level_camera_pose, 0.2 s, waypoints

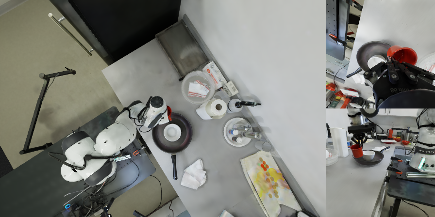R 7 1259 34, 8 98 -19, 48 13 87, 5. Camera 1433, 1 100 7, 100 -1 0
R502815259508598481548513587005

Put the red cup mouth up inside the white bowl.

R504814248510598484545510589000
